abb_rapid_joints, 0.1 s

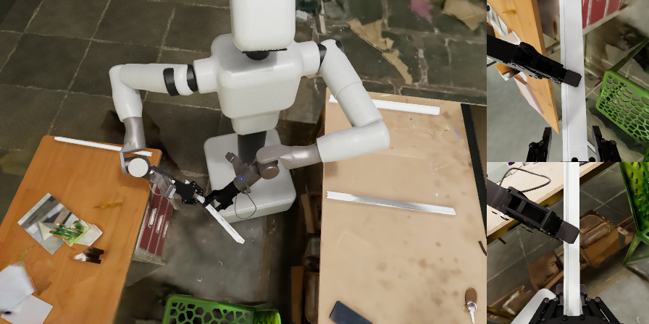R joints -55 46 28 -113 45 13 50, 272 -259 77, 50 75 -44, 65 -66 -39, 19. L joints -85 10 114 -103 27 14 -20, 321 -227 124, 23 -76 -61, 24 65 -72, 53. Camera 616 -180 1151, -39 9 -92, 22 98 0
T_ROB_R: MoveAbsJ [-55.2,45.7,27.8,-113.4,44.8,12.9,49.8], vmax, fine, tool0;
T_ROB_R: g_MoveTo 18.7;
T_ROB_L: MoveAbsJ [-85.5,9.6,113.9,-102.6,26.9,13.7,-20.0], vmax, fine, tool0;
T_ROB_L: g_MoveTo 52.9;

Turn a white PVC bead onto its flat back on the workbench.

T_ROB_R: g_MoveTo 0.0;
T_ROB_L: MoveAbsJ [-85.6,9.7,114.1,-102.6,26.8,13.7,-20.0], vmax, fine, tool0;
T_ROB_L: g_MoveTo 54.0;
